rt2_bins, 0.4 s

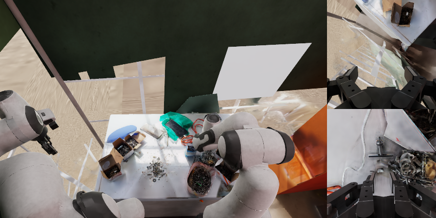R 450 -266 41, -2 -8 -100, -100 -3 2, 26. L 300 549 388, 0 0 -100, -77 -64 0, 85. Camera -90 60 1120, 63 -3 -77, -3 -100 2

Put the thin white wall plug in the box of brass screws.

0 127 127 121 128 128 128 178 128 128 128 128 128 128 0
